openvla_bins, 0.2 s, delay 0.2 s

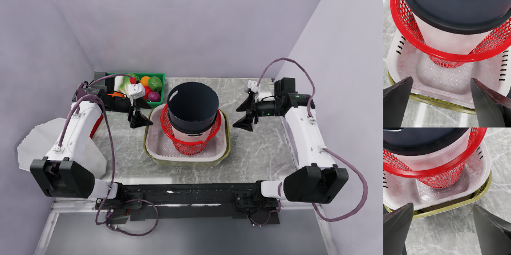R 184 -47 715, -88 0 47, 30 -77 56, 85. L -170 -56 712, 88 7 46, 23 80 -55, 82. Camera 864, 2 -51 -86

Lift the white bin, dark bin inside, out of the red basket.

122 128 129 127 127 127 243 132 128 128 129 128 128 236
